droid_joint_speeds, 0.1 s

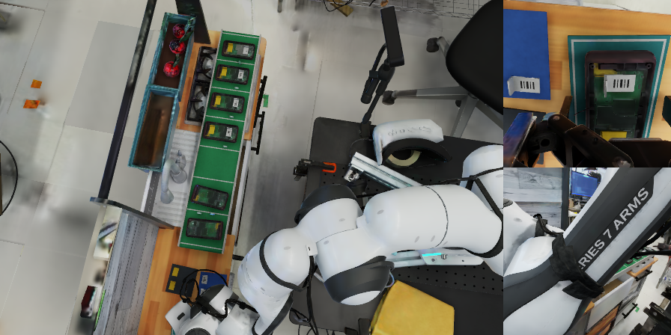R joints 18 72 17 -79 -44 153 53, 590 390 15, 14 3 -99, -14 99 1, 87. Camera 455 201 1291, 5 -24 -97, -98 -19 0

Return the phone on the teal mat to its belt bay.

[0.00, -0.01, -0.01, -0.01, 0.03, 0.01, -0.02, 0.17]
